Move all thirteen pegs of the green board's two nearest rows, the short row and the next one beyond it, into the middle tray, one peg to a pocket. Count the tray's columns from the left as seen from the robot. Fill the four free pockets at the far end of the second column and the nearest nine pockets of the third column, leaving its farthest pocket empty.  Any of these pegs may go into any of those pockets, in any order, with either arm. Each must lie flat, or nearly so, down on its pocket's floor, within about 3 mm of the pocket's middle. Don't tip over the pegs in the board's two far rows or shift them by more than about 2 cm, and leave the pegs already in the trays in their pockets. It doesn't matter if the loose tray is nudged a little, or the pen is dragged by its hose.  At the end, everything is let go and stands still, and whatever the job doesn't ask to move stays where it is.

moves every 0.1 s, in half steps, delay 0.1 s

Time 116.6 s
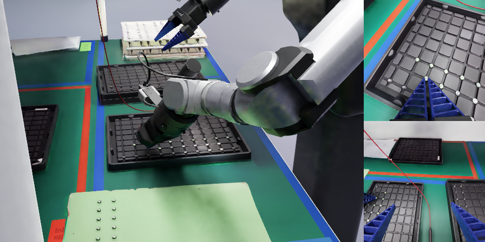C526 R484594578421557477473502596104e602555605 L479644517460571558582499557007e540568426

L500506500
hold
hold
hold
L502502500500500500506
L502504498
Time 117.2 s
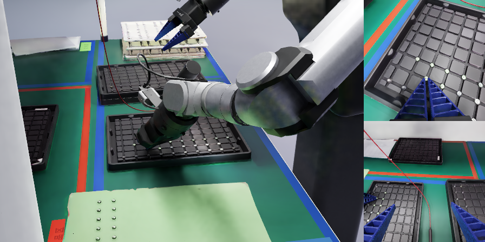C526 R484594578421557477473502596104e602555605 L479645517460571558582500557007e540569426

L502504498
hold
hold
hold
L500502500500500500514
L500500500500500500505
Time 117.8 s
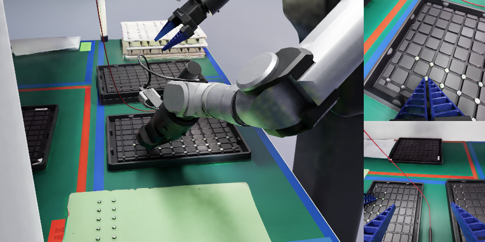C526 R484594578421557477473502596104e602555605 L479646516460571558582500557012e540569426

hold
hold
hold
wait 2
L498494498
L499490496
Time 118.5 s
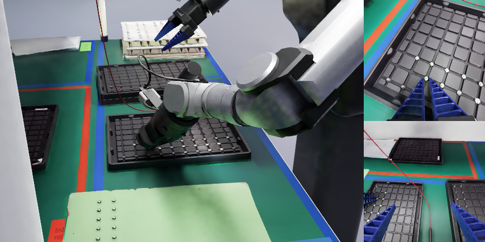C526 R484594578421557477473502596104e602555605 L479646517460571558582500557013e540569425

L498484479500498502500
L496482467500496502500
L498484449500492500508
L498486438502488500508
L497490430502486500505
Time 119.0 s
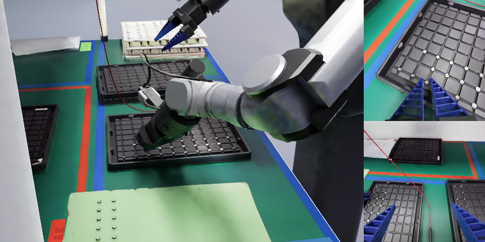C526 R484594578421557477473502596104e602555605 L478642506456570556579500562020e543568418

L499492431500486500500
L499492433500486500500
L499494433500486500500
L499496431500482500500
L499496431500482500500
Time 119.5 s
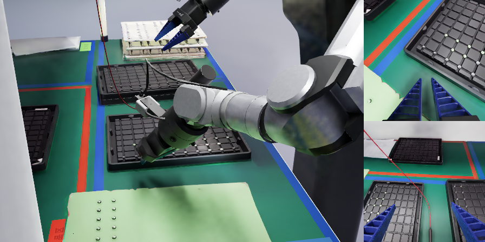C526 R484594578421557477473502596104e602555605 L478641489449571549569500572020e551567406

L499496433500482500500
L497496430500480500500
L499498431500480500500
L500500429500480500500
L497500430500480500500
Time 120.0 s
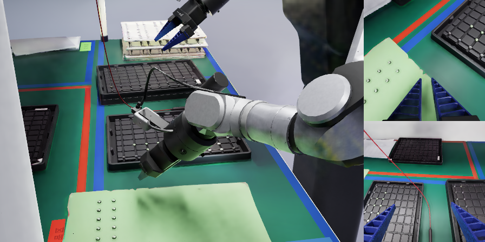C526 R484594578421557477473502596104e602555605 L478640471441571540556500583020e560567398

L497502430500480500500
L497502430500480500500
L500502429500480500500
L500502429500482502500
L500504429500482500500
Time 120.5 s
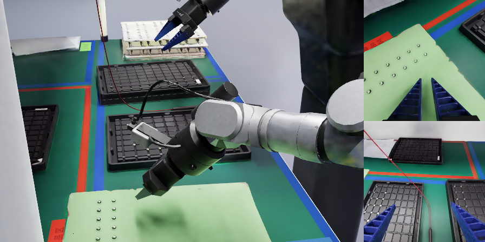C526 R484594578421557477473502596104e602555605 L478641453435570529540500591020e568566393

L499504431500482500500
L495504430500482502500
L498508428500484500500
L498510426500486500500
L498512426500486500500
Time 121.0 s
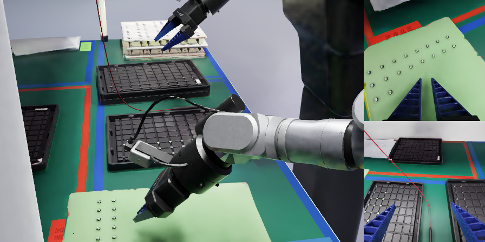C526 R484594578421557477473502596104e602555605 L478642436432570520527500596020e574565389

L500514435498488500500
L499508453498492500500
L499508463500494500500
L499510465
L498512467500494500500
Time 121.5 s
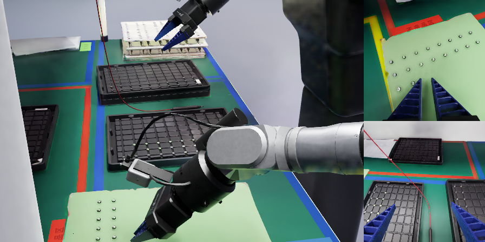C526 R484594578421557477473502596104e602555605 L478645426431570515521500598020e576563387

L499510475
L499510482
L499510485
L501510486
L500510488
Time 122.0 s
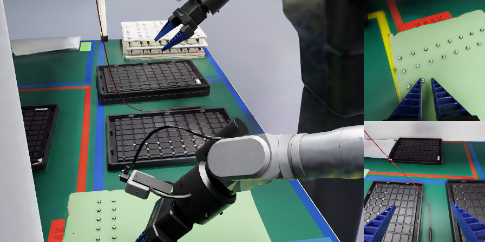C526 R484594578421557477473502596104e602555605 L477647421430570514519500598020e577563387

L500510492
L499512494
L500510500
L498504500
L500502500
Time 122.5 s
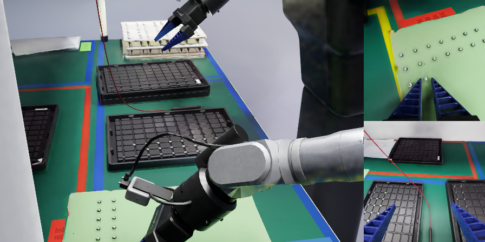C526 R484594578421557477473502596104e602555605 L478649420430570513518500598020e577564387

hold
hold
L498500498500500500480
L498500498500500500480
L500500500500500500491
L500500500500500500494
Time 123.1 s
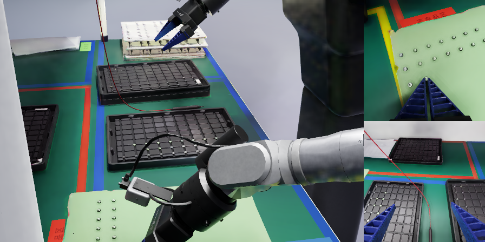C526 R484594578421557477473502596104e602555605 L478649419430570513519500598007e577564387

L500500500500500500493
L500500500500500500493
L500494500
L500488502
L497480516500502500493
L496474530500504500493
L494474550500508500493
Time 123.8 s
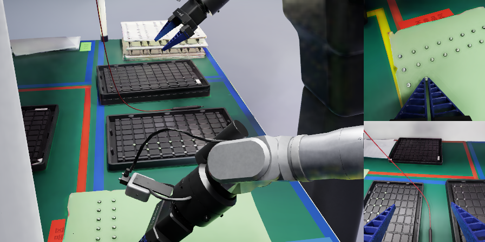C526 R484594578421557477473502596104e602555605 L478647421431571514519500598007e576563387

L494478562500510500493
L494482572502512500493
L494484572502514500493
L494488572500516500493
L494488572500516500493
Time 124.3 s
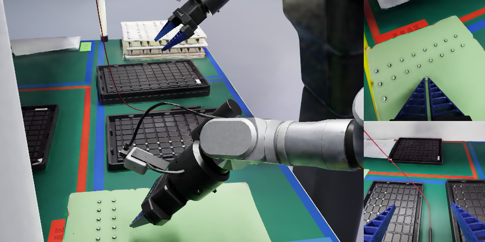C526 R484594578421557477473502596104e602555605 L476643438433571521531500595007e571564390

L496490573502518500493
L496492571502518500493
L495492570500518500493
L495494568500518500493
L495496568500518500493
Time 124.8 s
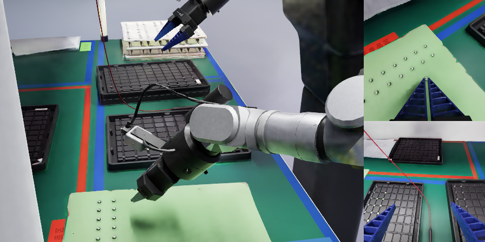C526 R484594578421557477473502596104e602555605 L475640457437571532546500589007e564565394

L495498568500518500493
L493498568500518500493
L493498568500518500493
L495498568500518500493
L495498568500518500493
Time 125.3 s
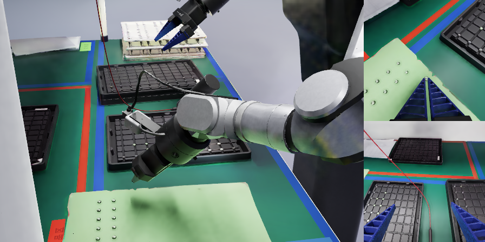C526 R484594578421557477473502596104e602555605 L474640474443571542560500580007e555566401

L493500566500518502493
L493500566500518502493
L495502566500516500493
L493502568500516500493
L493504566500514500493
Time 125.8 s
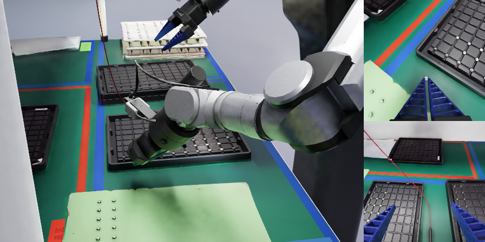C526 R484594578421557477473502596104e602555605 L473641492451570551572500570007e546566410

L493504566500514500493
L496504564500512500493
L493504558500510500493
L497506538500506500493
L494506529498504500493
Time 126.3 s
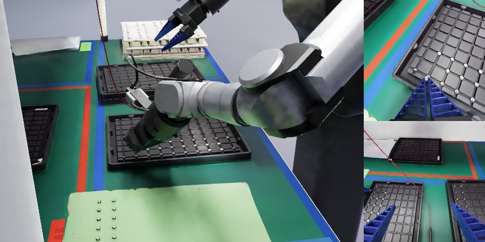C526 R484594578421557477473502596104e602555605 L472642507456570556578499562007e539565421

L497508528
L496504530500504500493
L496504520
L497504516
L500506512
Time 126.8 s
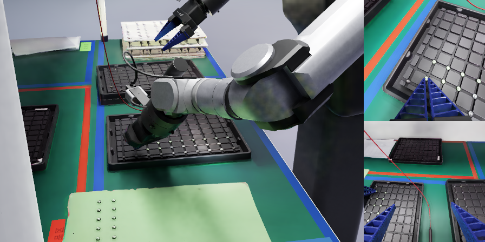C526 R484594578421557477473502596104e602555605 L471643513458571557580500560007e537565427

L500506512
L498506510
L499502506
L498506502
L498510502
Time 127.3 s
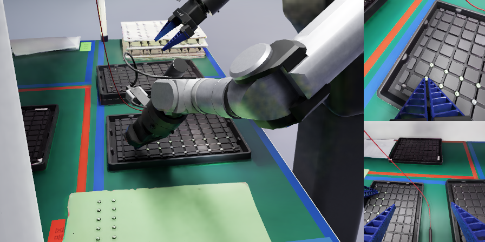C526 R484594578421557477473502596104e602555605 L471644515457571557580500560007e537566429

L500510502
L500504500
hold
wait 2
L502502500500500500506
L502504500
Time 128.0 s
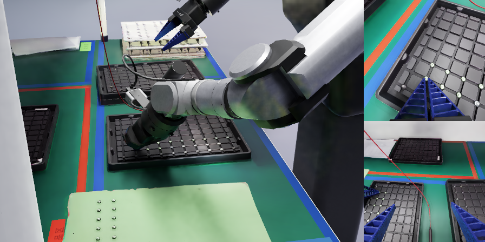C526 R484594578421557477473502596104e602555605 L471645515457571557580500560007e537566430

L502504500
hold
hold
hold
L500502500500500500514
L500500500500500500505
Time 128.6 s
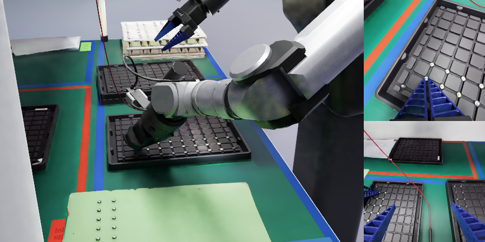C526 R484594578421557477473502596104e602555605 L471646515457571557580500560011e537567430

hold
hold
hold
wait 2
L500494498
L499490496
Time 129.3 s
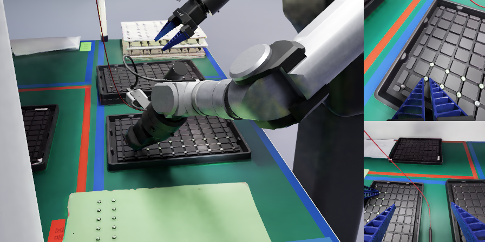C526 R484594578421557477473502596104e602555605 L471646515458571557580500560012e538567429

L498484479500498500500
L499482465500496500500
L502484447502492500508
L506486438502490500508
L507490434500488500505
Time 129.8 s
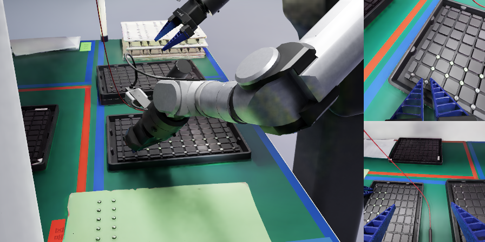C526 R484594578421557477473502596104e602555605 L472642505455571554577500564020e540566420

L506490436500486500500
L504492436500486500500
L505494434500484500500
L505494434502484500500
L507496434502484500500
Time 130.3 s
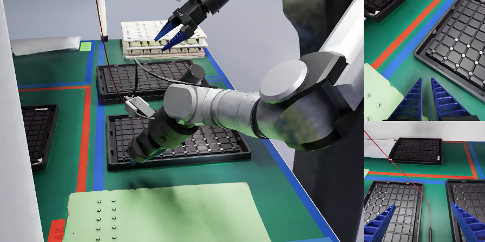C526 R484594578421557477473502596104e602555605 L473641488448571548567500574020e548567408

L503496431500482500500
L505498432500480500500
L505498432500480500500
L507500432500482500500
L503498431502482500500
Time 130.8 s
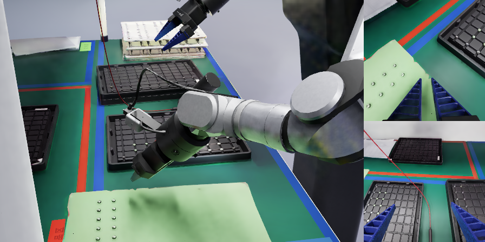C526 R484594578421557477473502596104e602555605 L474640470440571538554500584020e558567400

L505500430502480500500
L505500432500480500500
L505502432500480500500
L503500431500480500500
L505502430500482500500
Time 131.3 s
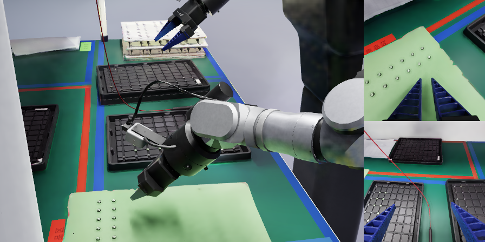C526 R484594578421557477473502596104e602555605 L475641454435570528540500592020e566567394

L503502431500482500500
L504504429500482500500
L505504432500484500500
L505506432500484500500
L504506429500484500500
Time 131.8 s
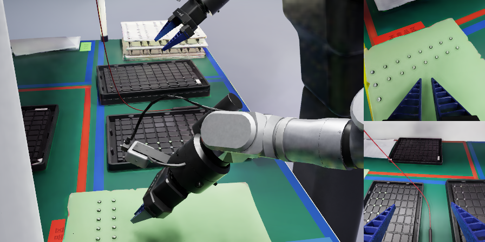C526 R484594578421557477473502596104e602555605 L477642437432571518525500597020e573565389

L504508427500484500500
L504512429500486502500
L504512436500490500500
L503510452498492500500
L499508461
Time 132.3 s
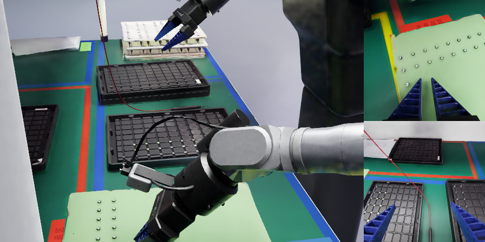C526 R484594578421557477473502596104e602555605 L478644421430571510514500599020e578563387

L502512470500496500500
L502512468
L503508476
L502508480
L501510484
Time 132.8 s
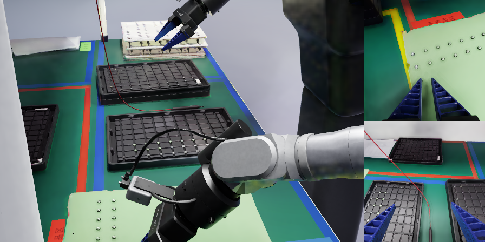C526 R484594578421557477473502596104e602555605 L478646414429570509512500599020e579562386

L503512486
L501510486
L502510492
L501512496
L500510500
